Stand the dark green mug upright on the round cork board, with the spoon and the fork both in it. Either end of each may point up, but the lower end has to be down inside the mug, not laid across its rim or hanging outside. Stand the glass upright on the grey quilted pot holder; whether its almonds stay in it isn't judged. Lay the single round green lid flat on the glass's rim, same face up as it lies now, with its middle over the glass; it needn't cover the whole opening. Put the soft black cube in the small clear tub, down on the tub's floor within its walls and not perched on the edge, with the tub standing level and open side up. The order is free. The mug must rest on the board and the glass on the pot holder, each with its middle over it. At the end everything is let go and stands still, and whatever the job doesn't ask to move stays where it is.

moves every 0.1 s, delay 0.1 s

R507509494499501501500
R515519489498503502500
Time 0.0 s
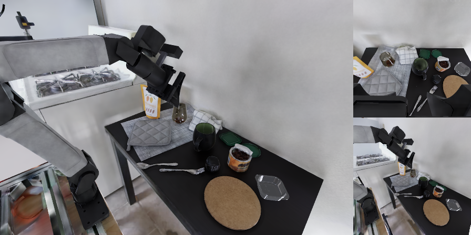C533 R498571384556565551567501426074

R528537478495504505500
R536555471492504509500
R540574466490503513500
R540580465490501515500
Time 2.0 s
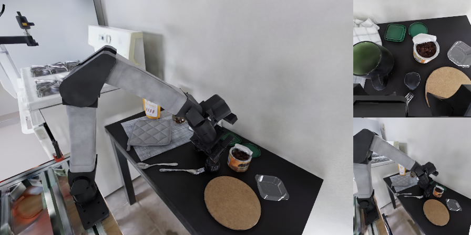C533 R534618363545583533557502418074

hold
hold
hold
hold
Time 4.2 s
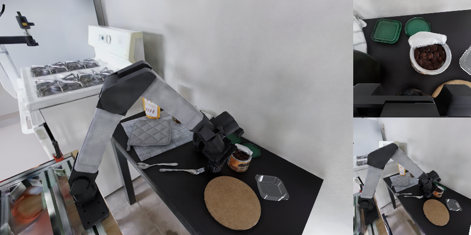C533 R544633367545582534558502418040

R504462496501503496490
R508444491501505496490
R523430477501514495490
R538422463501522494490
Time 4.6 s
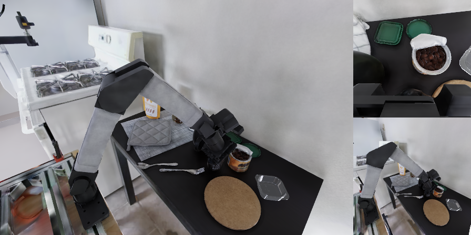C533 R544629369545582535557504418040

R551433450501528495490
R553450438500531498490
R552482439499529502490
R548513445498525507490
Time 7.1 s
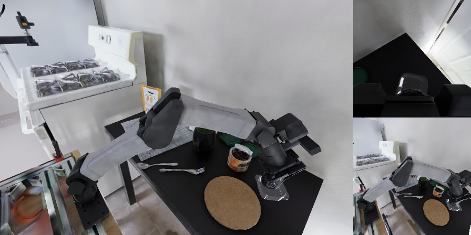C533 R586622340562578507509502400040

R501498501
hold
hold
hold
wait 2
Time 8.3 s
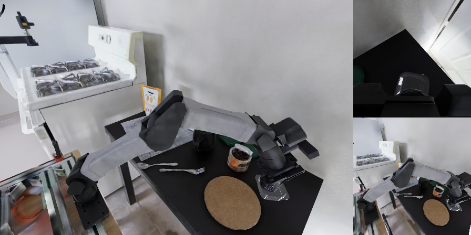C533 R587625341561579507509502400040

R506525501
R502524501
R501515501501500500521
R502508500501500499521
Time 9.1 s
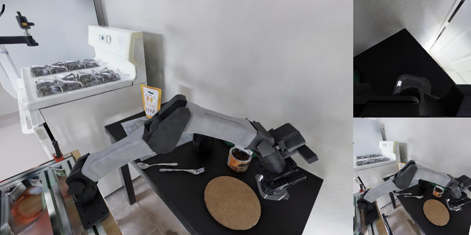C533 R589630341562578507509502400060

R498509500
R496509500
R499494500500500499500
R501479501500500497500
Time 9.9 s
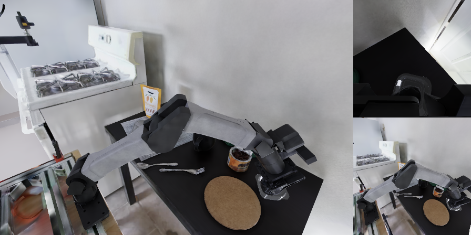C533 R587629341562578507509502400060

R454407534507490505491
R444419547509486509491
R435437560509483513494
R429449567509481515500
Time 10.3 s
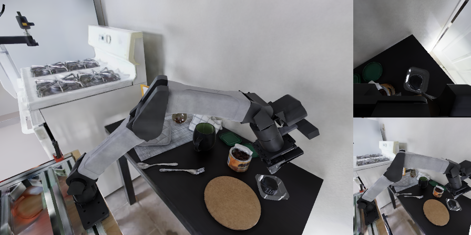C533 R578608346558580514515507401049

R424456567507480515493
R422457562506480513500
R420461557504480512494
R419467554502480511500
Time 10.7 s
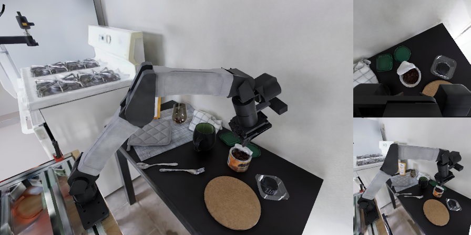C533 R559600367542586529532516407039

R421474552501480510493
R423480551500480509500
R432485547500481508494
R442489543500483506500
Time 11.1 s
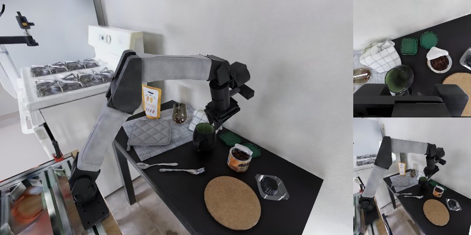C533 R538598385526590536547520414031

R458494534500487504500
R469498527500490503500
R482496517501493501500
R490498511501496501500
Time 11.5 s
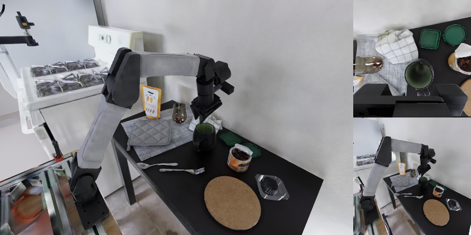C533 R526601397517591537557522421028

R493498506501497501500
R494497505
R495498505
R494497505
R494497505
R494497505
R495497504
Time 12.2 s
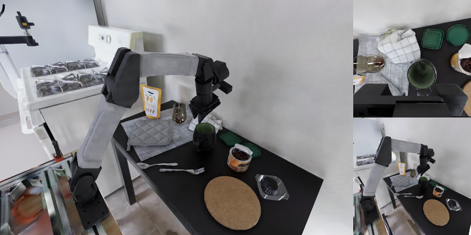C533 R525601398516591538558522422028

R496498503
R497498501
R499498499
R499498499
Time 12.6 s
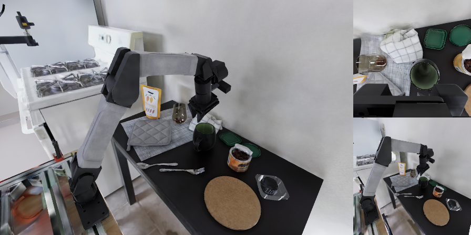C533 R524600400515591539559523423028

R499498499
R499498499
R499498499
R499498499
R499498499
R500498499
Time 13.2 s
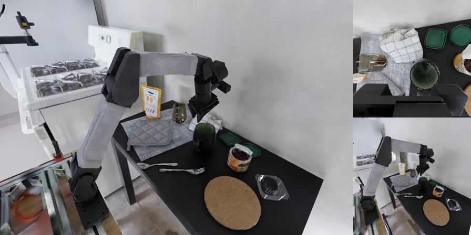C533 R524601399515591539560523423028

R500498500
R501498500
R501498500
R506505507
R510513513
R516524522
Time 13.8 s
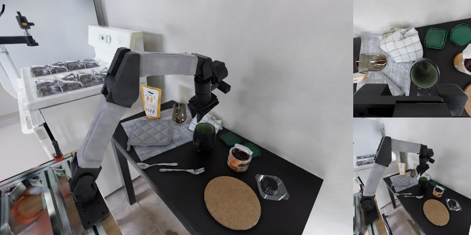C533 R524601400515591539560523423028

R519535528
R518537526500500499500
R517533522501501497500
R515521515502502496500
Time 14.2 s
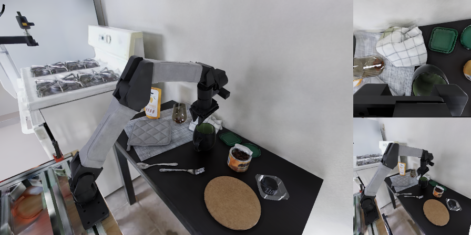C533 R526611406510592537562523425028

R514513511503503495500
R511509507503504496500
R508510504502504497500
R505510502501504499471
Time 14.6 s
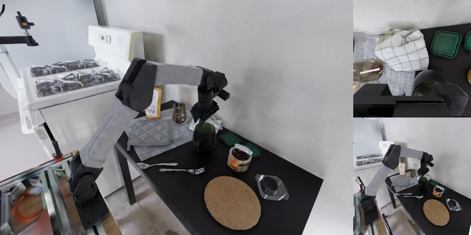C533 R528614409513591539563523426028

R504507501500503499471
R505505502501503498485
R505505501501503498500
R505505501500503498500
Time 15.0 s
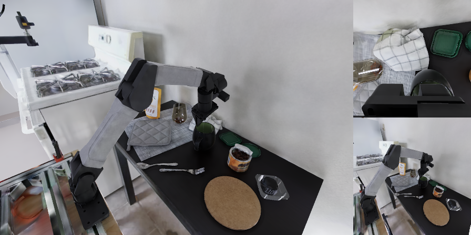C533 R528615409512591539562524425004

R505505501
R504491501501501497496
R504477500503500495496
R507460492502502495496
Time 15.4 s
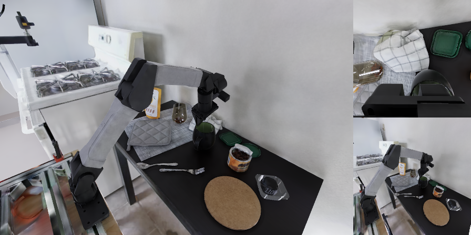C533 R528615409513591540561524424004

R510444484501504496496
R517433463501509497496
R524428445501514496496
R527441425500518498496
R523447413499520500496
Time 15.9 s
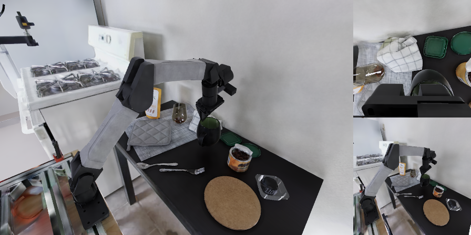C533 R534605402517590539555524420004

R519452413500520499496
R518455420501519496496
R516464425501518494496
R514477426500517494496
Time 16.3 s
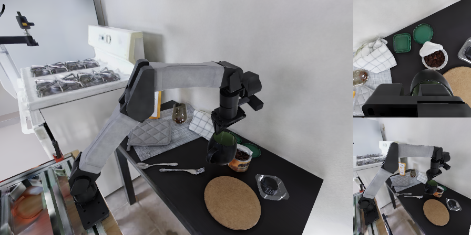C533 R544601375522592533534524409004

R514491431500517495496
R518499435500516494496
R520499448500513492496
R519497459500510491496
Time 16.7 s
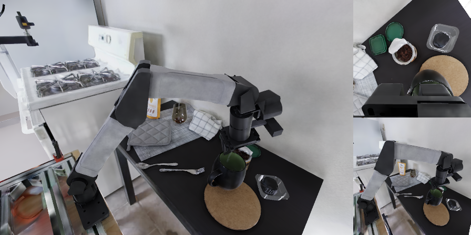C533 R547607353524593528516525404004

R517492475500506490496
R514491484499504491496
R510485492499502492496
R509483494499501492496
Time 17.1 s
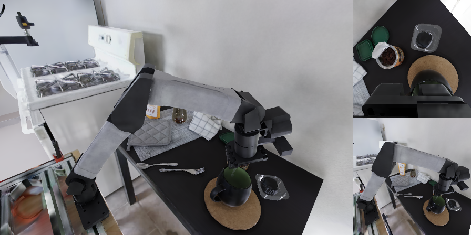C533 R549612345527593526509525404004

R509483494499501493496
R509483495499501493496
R509482495499501493496
R509482495499501493496
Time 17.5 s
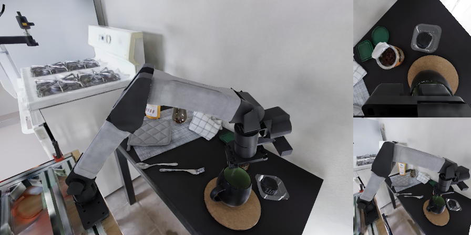C533 R549612345528592526509525404004

R508483496499500494496
R504484497499500495496
R501485497499500497496
R501486498
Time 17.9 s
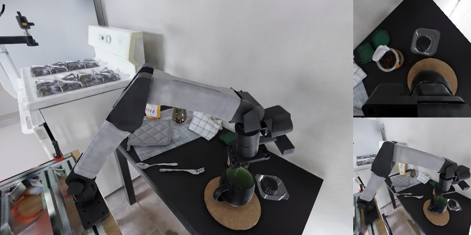C533 R551611344531592526510524403004

R500489498
R500495499
R500498499
hold
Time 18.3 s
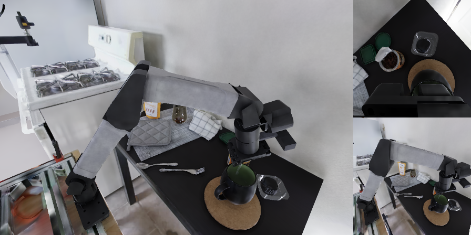C533 R552608344533591525510523403004

hold
hold
R498502499
R498503499
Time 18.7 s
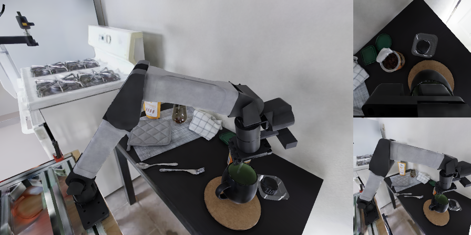C533 R552607344534591525510523403004

R498503499
R499503499
R500503499
R500502500
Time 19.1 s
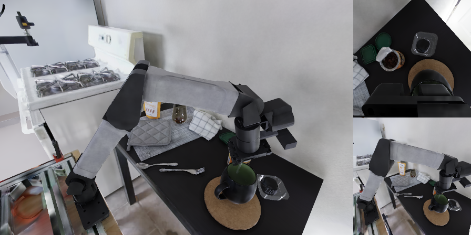C533 R551607344533591525510523403004

R500503500
R500502500
R500502501
R501506500
R502509499
R503513498
R504517497500501500496
R503519497
R502522499
R500521500
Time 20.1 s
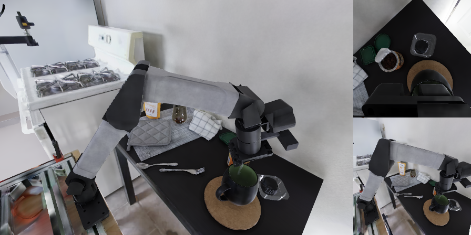C533 R552608343534591525510523403004

R499518500
R500515500500500500526
R501513500500500500526
R500512501500500500522
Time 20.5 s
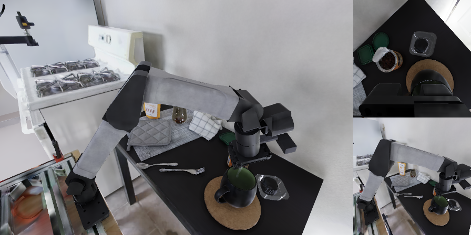C533 R552609343534591525510523403018

R497513501
R496513500
R495512500500501503500
R496508500
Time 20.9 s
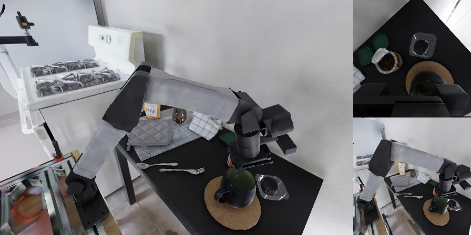C533 R553611343535590525510523403030

R498491499501500499500
R498477498501500497500
R494453493501502497500
R489432488501503497500
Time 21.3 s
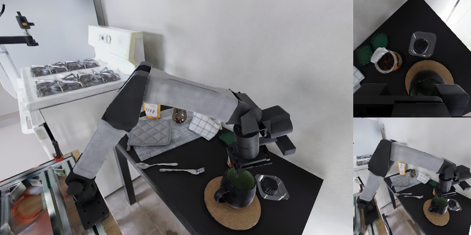C533 R552610342535590525510523403030

R471428493497510504500
R453433500493518511500
R430469515490522520500
R417503527489523525500
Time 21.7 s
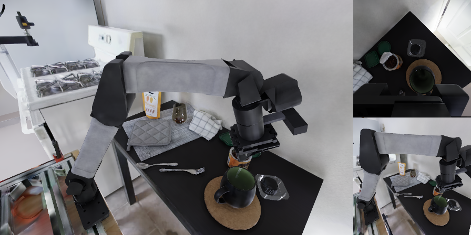C533 R548590338540590517500519402030

R412533538490515525500
R416547538491508521500
R429550534493501513500
R444547534495497504500
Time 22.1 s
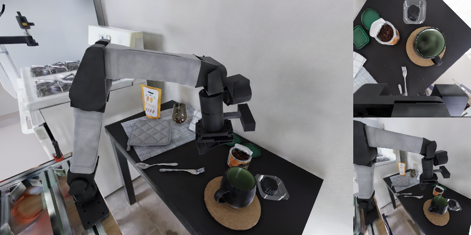C533 R520599350518598504488506401030

R463544534498495498500
R477543534500495495500
R495541528501498494500
R505539522501500494500
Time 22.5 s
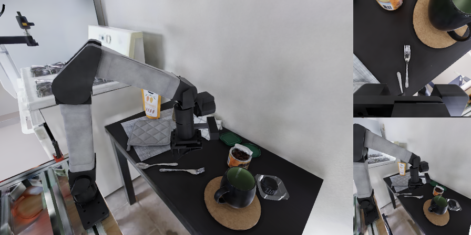C533 R503615358511599500497500400030

R514529515502502495500
R515525511501503497500
R510519508
R503515505
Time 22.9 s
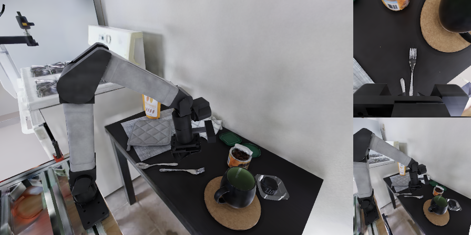C533 R506622362517598502497503400030

R499511503
R497510502499502503500
R496510502499501503500
R495510502499501503500
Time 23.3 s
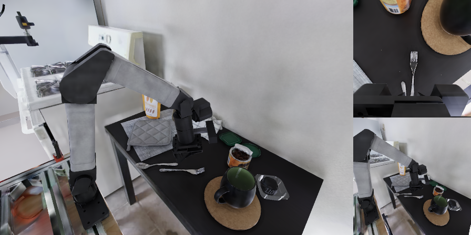C533 R507623362519598502496503400030

R496509502499501503500
R496507502
R498503502
hold
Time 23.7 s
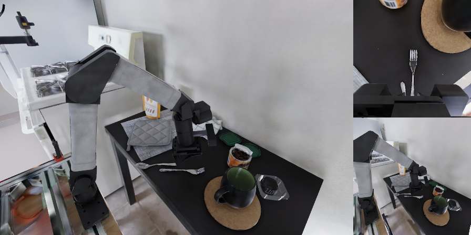C533 R506625363516599501495502400030

hold
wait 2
R508506499
R516513498
R524523496500501500500
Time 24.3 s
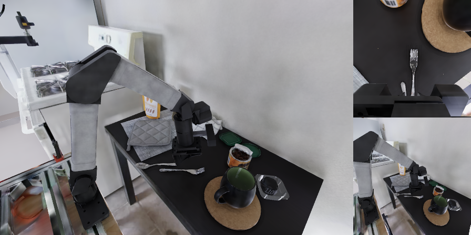C533 R506627363515599501495502400030

R532526496
R532521497502501496500
R530515499503500494500
R522509501503499493500
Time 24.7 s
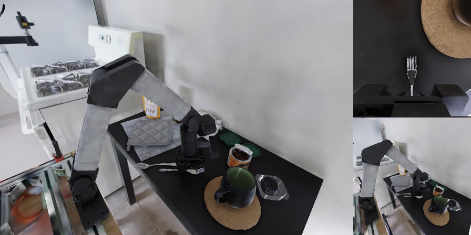C533 R509637361511599499493499400030

R516507501502498494500
R514506500502499495500
R513507500502499495500
R513507500502499495470
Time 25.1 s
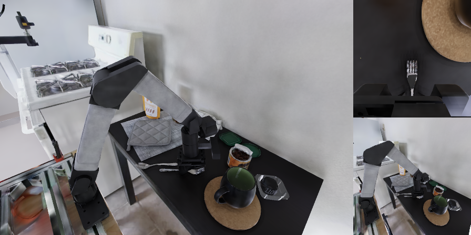C533 R510638362512599499493500400030

R513507500502499495470
R512506496500499496485
R509506493499500497500
R509506493499500497500
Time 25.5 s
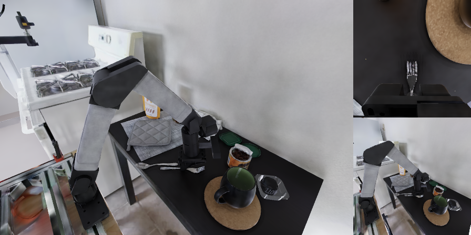C533 R511638363513599502493503400004

R509506493499499497500
R513493495500500494496
R518480497501500491496
R521460492501501490496
R525439488501502488496
R532416478502505487496
R536403469501507487496
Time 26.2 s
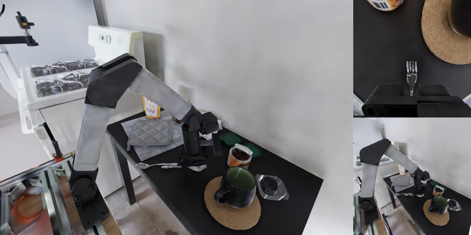C533 R514632362518598502492503400004

R534401461500508488496
R525405457498508492496
R520412456497506491496
R520415457497504488496
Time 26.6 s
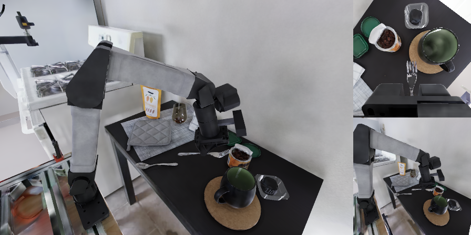C533 R529604353534594501482508402004

R527423458495501479496
R536426459493497471496
R544438466492493462496
R556445473491489453496
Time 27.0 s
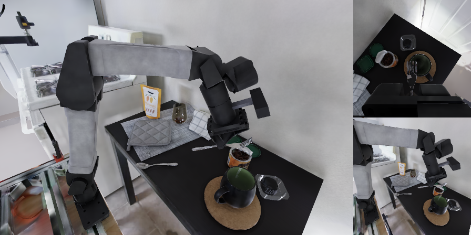C533 R539586342550587497480509402004

R560457478490487449496
R563465481489486448496
R561471485490487451496
R555470489492488453496
